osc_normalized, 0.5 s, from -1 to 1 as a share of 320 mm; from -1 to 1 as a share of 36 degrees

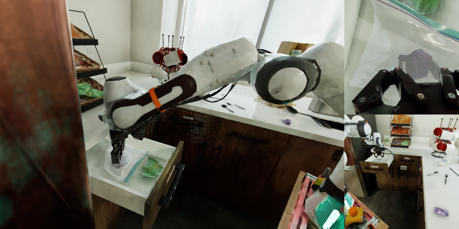R 647 393 -96, -3 -1 -100, -77 64 1, 56. Camera 152 653 389, 61 -67 -42, -69 -71 12

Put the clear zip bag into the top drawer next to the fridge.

[0.001, 0.000, -0.073, 0.000, 0.000, 0.000, 0.63]
